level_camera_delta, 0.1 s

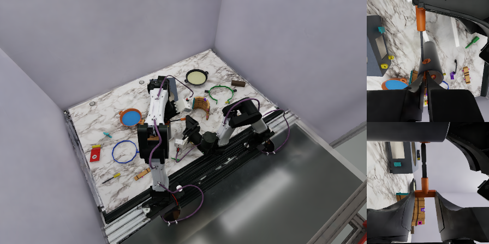R 18 819 525, -68 -4 73, 0 -100 -5, 41. L -84 793 509, 25 97 5, 23 -1 -97, 3. Camera 940, 0 85 53, 100 0 0

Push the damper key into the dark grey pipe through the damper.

R508500503500499500489 L501500502502500499497
